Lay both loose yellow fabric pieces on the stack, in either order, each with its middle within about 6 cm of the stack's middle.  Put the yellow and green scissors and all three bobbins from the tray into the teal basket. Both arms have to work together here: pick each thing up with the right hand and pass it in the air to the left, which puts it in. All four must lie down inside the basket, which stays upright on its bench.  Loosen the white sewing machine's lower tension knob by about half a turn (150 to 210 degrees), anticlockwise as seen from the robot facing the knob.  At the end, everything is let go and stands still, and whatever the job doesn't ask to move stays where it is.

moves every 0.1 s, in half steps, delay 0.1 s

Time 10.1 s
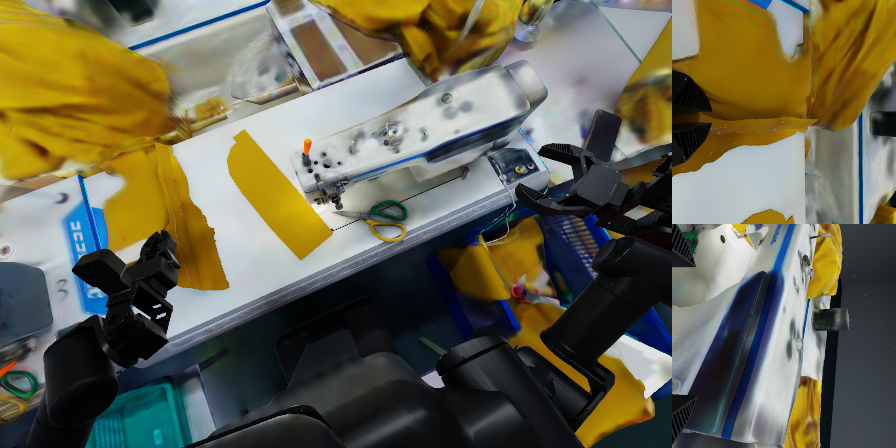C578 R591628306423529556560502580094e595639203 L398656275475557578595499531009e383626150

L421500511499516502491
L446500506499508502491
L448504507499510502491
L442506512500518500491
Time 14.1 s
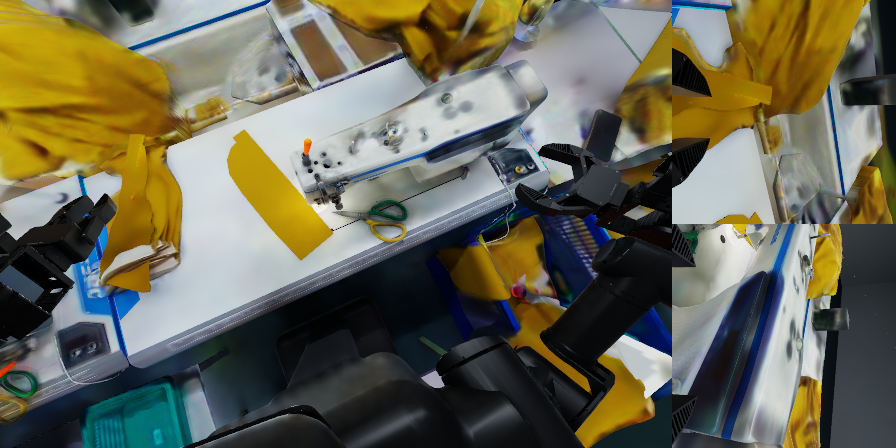C578 R591628306423529556560502580094e595639203 L380635289491557582599501511035e374613162

L537580528497488497500e536570534
L557594532497486497500e550584541
L577600534497486497500e568592544
L596600534499486498500e584596547
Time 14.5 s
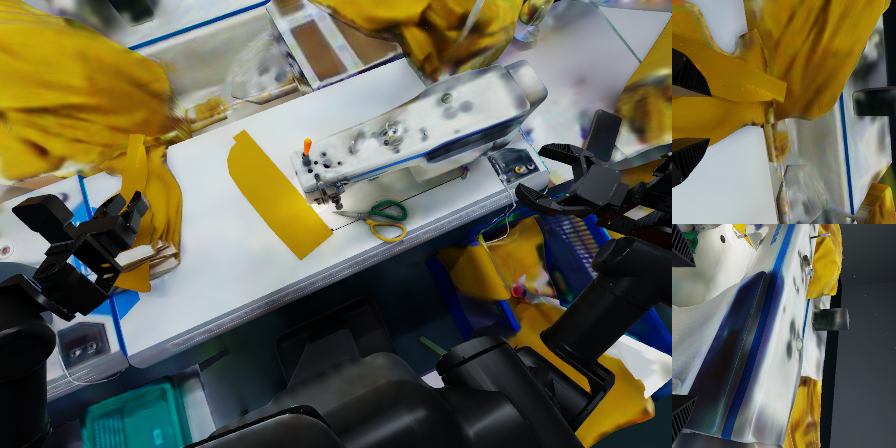C578 R591628306423529556560502580094e595639203 L389653297481558579598501522035e385629170

L614590531499484498500e599592547
L630576525497484497500e611584547
L638554519499484498500e620572545
L638534513501484498500e622558538
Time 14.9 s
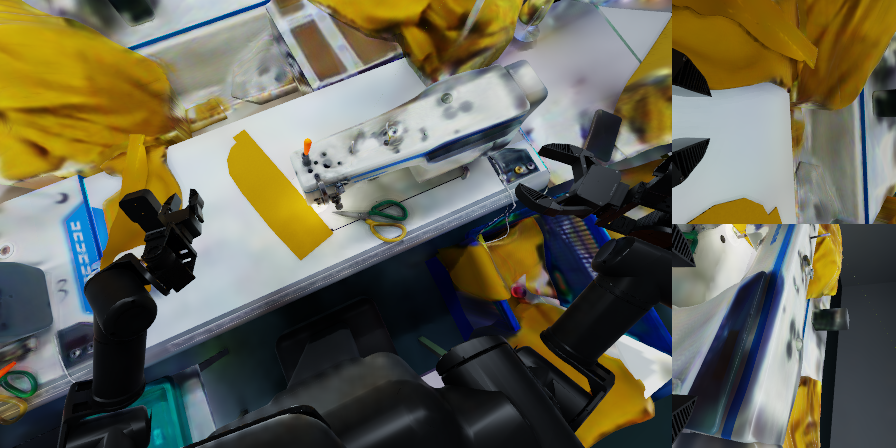C578 R591628306423529556560502580094e595639203 L410666302472558576594502533035e402645179

L632516507501486498500e618544532
L616502502501486496500e607530527
L596492500501488496500e590518519
L572490497501492498500e569510515
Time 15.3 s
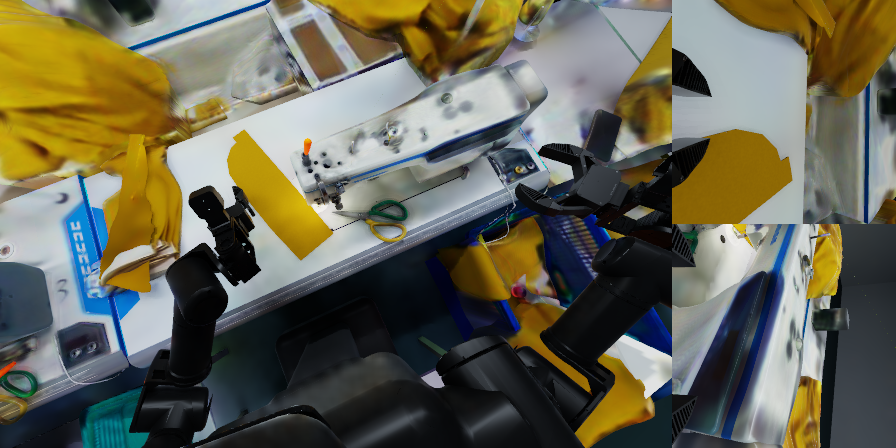C578 R591628306423529556560502580094e595639203 L436667303463557573589501545035e426654186

L543492496e540506506
L516500496e516502501
L502504499
hold
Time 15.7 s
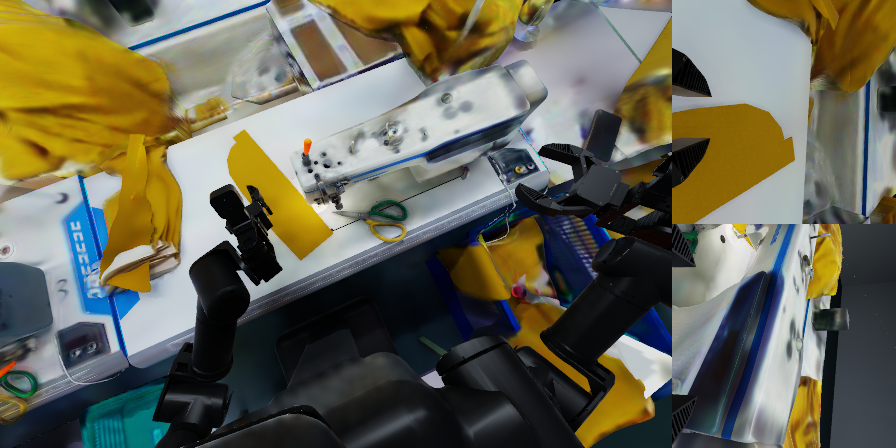C578 R591628306423529556560502580094e595639203 L441666303462557573589501546035e433655187

hold
hold
L500510500
L500516500
L500522500500498500506
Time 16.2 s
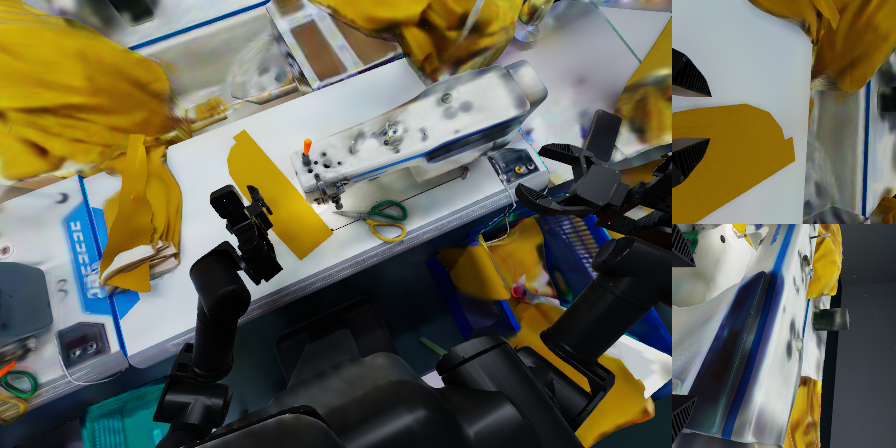C578 R591628306423529556560502580094e595639203 L441667303462557573589500547035e433655187

L498524499500500500506e471496498
L501522498498500499505e465494500
L494510500
L500508500
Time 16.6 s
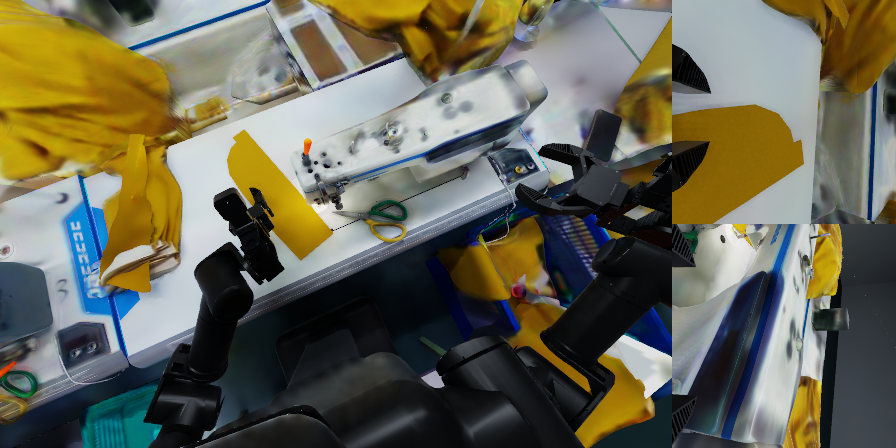C578 R591628306423529556560502580094e595639203 L442671303462558572588500547041e429654186

L498512499
L498514499e479496500
L499512498e477494501
L496508501
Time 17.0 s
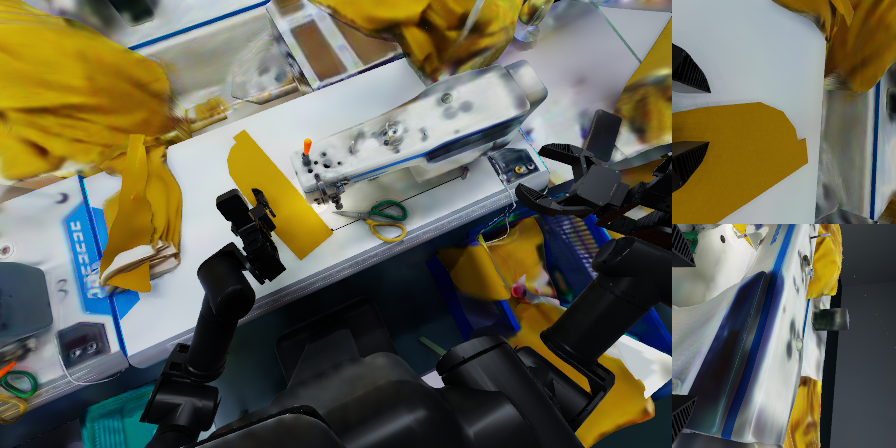C578 R591628306423529556560502580094e595639203 L441673303462558572588500547041e427654186

L498508501
L498506499500500500460
L498502499500500500460
L498502499500500500468
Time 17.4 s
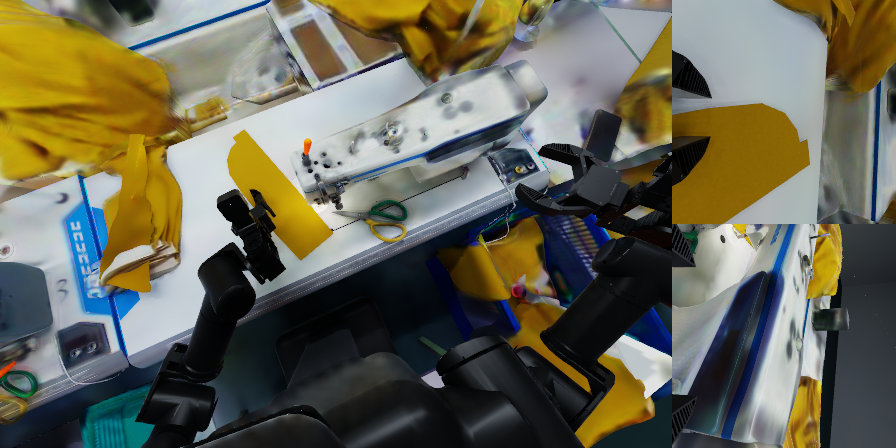C578 R591628306423529556560502580094e595639203 L441674303462558572588500547023e426653187

L498502499499500502487
L498502499499500502491
L498500499500500500491
L498500499500500500491
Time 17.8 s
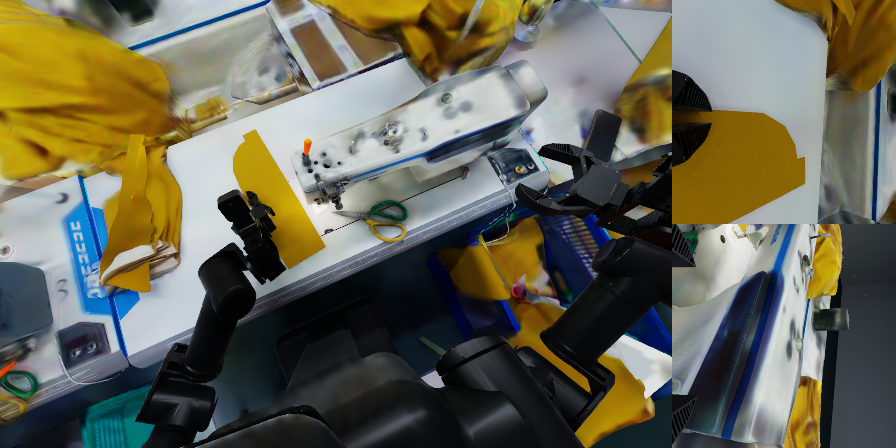C578 R591628306423529556560502580094e595639203 L441674303461558572588500547009e426653186

hold
hold
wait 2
L490488499
L480476498
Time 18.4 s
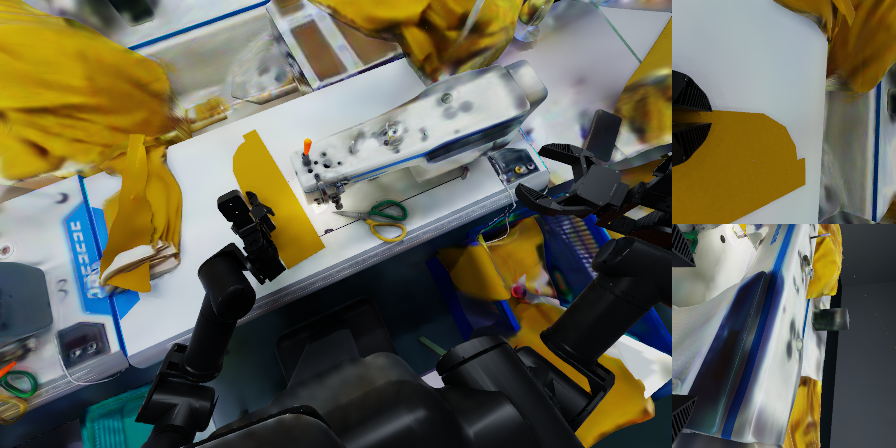C578 R591628306423529556560502580094e595639203 L441674303462558572588500547009e425653187

L456448499
L439428500
L416422501e445478510
L406430498e438476504
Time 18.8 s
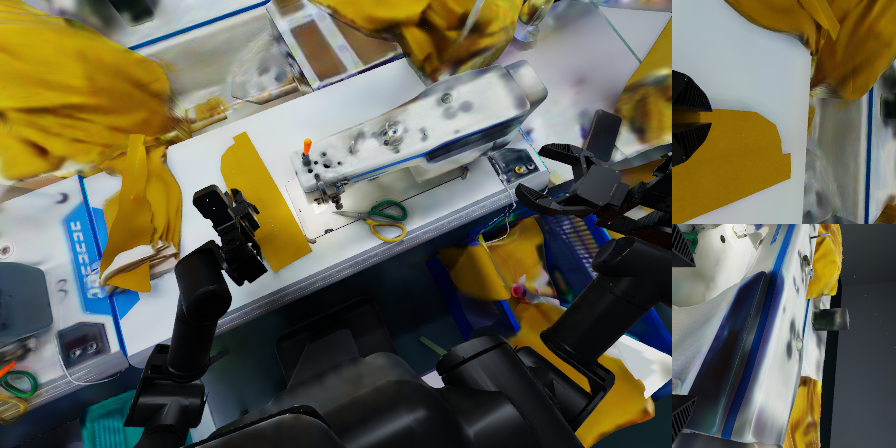C578 R591628306423529556560502580094e595639203 L431663302463559572589500546009e418651187

L408452499503504503491
L421472499504508501491
L424484495501506502491
L451488497
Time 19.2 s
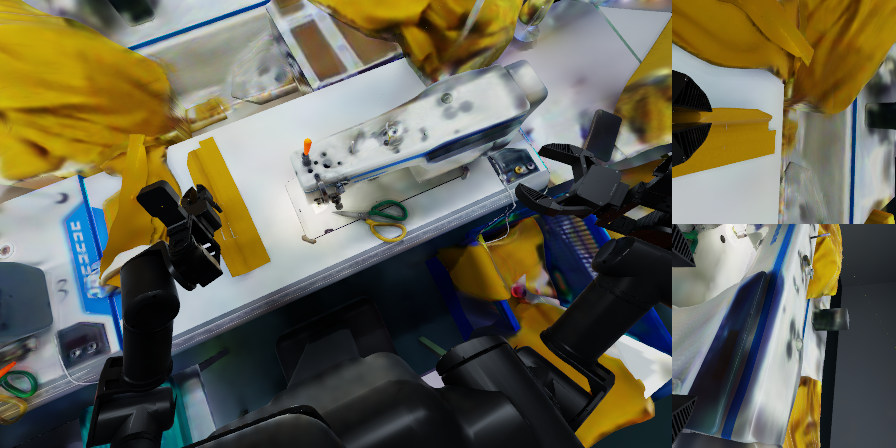C578 R591628306423529556560502580094e595639203 L414656301465558574591500542009e406646185

L450494499500508500491
L442498499501516498491
L413496496501512502491
L444498498499508502491
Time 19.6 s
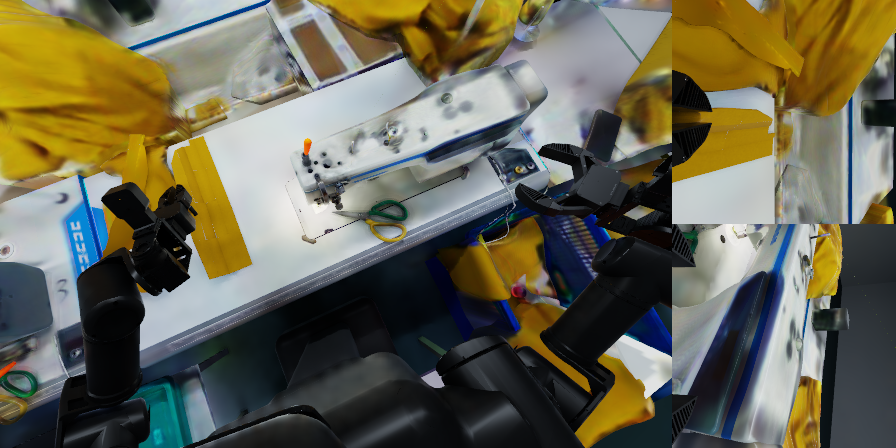C578 R591628306423529556560502580094e595639203 L405656301472557577594499535009e398642181

L444500498499508502491
L440500498500516500491
L416500495499514502491
L442498497499508502491
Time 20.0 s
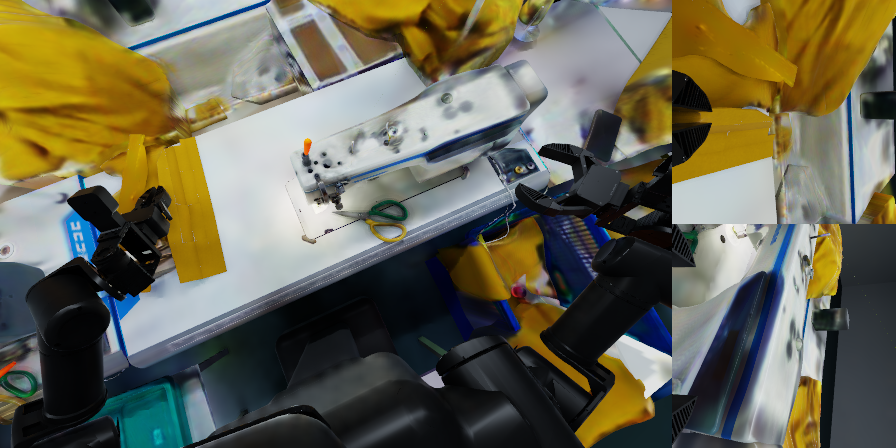C578 R591628306423529556560502580094e595639203 L391656301481557580597499524009e388634174

L444500498499508502491
L439500500500514500491
L418500496499512502491
L446498498502508501491
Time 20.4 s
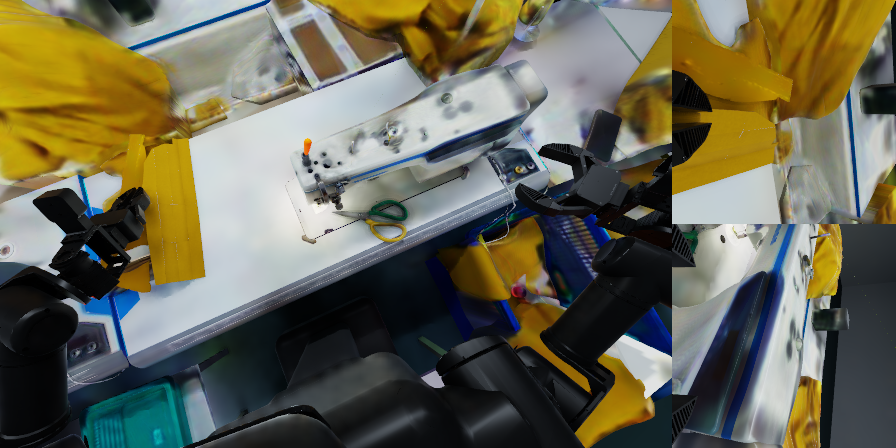C578 R591628306423529556560502580094e595639203 L381656300487558581599500516009e383628171

L447506496500506500491
L440512496500508500491
L439510496
L451516495499502502491
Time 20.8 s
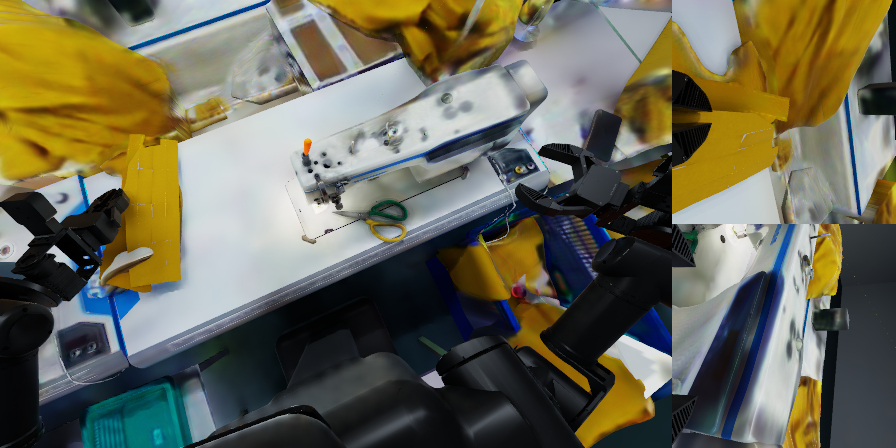C578 R591628306423529556560502580094e595639203 L368657300491557582599500511009e378622168

L451524495
L442528493
L445528494
L459520496
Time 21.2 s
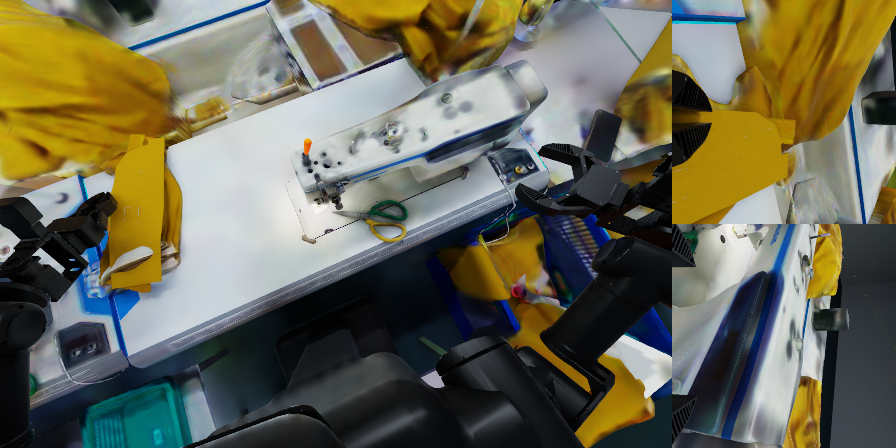C578 R591628306423529556560502580094e595639203 L359662299492557582600500509009e377621167

L471514498
L487504500500500500527
L496502499500500500527
L500500500500500500523
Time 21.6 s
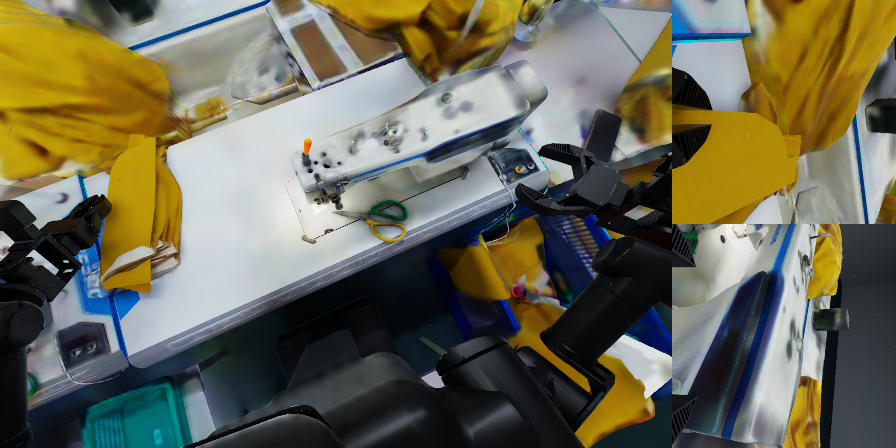C578 R591628306423529556560502580094e595639203 L355664298492557582600500510026e377620167

L500502500500500500510
hold
hold
hold
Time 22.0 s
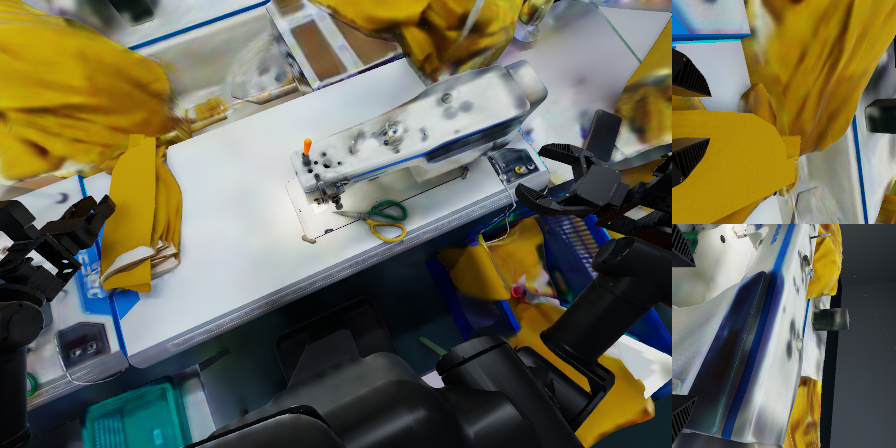C578 R591628306423529556560502580094e595639203 L354664298492557582600500510035e377620167

hold
L500482500
L500464500
L515434498506506500500
L533418495511512499500
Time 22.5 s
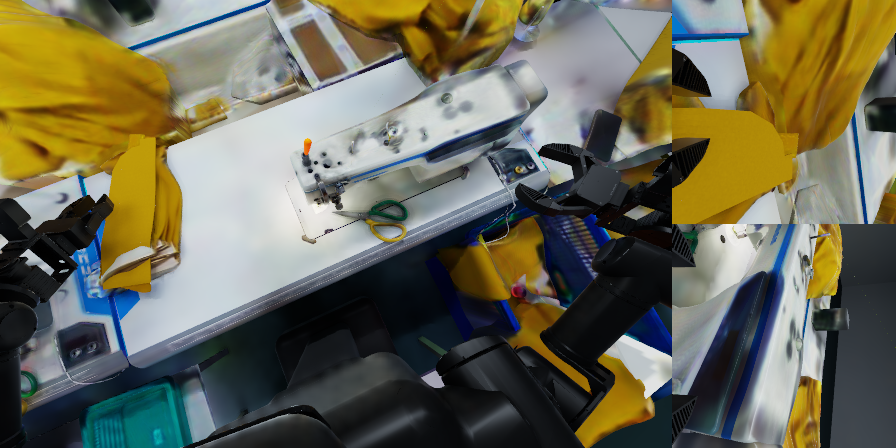C578 R591628306423529556560502580094e595639203 L356658298494556582600499508035e376618165

L556420488515520498500
L574424483518526497500
L580432478518528495500
L579430480520530496500
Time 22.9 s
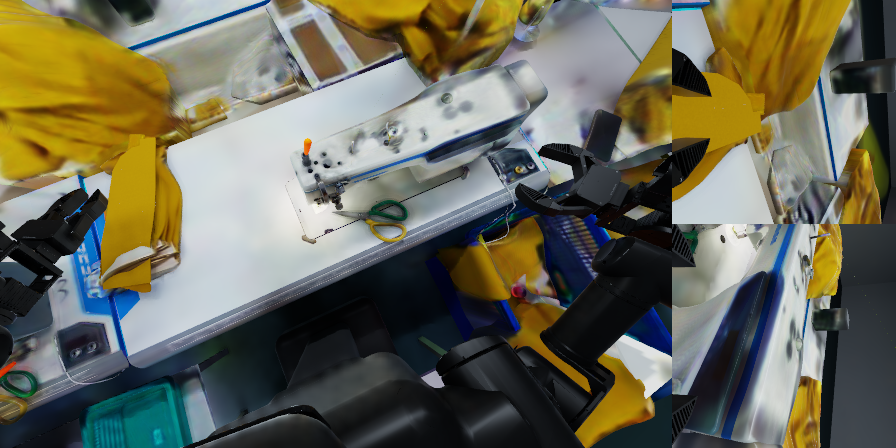C578 R591628306423529556560502580094e595639203 L370642295510546588599497490035e374613158

L579432480518528497500
L579432480518528497500
L582430479520530496500e501492475
L580432478520528496500e503498482
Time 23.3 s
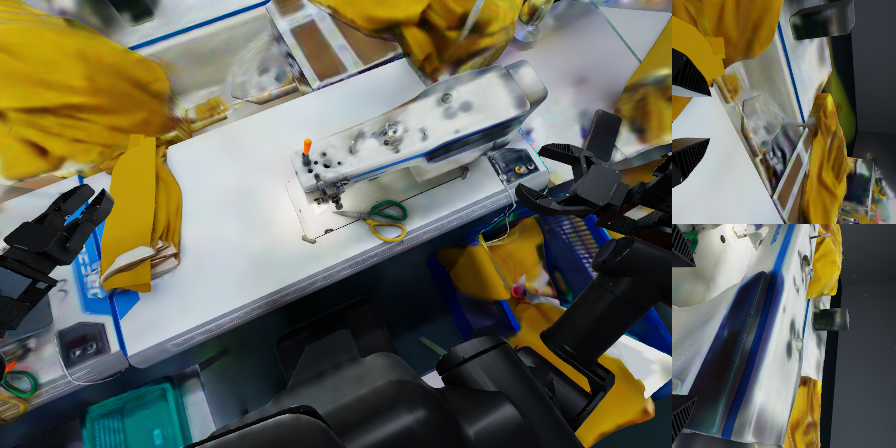C578 R591628306423529556560502580094e595639203 L385629292528534590596496471035e373609152

L579430480520528496500
L581428481520528498500
L563442486515522498500
L547456489511516497500
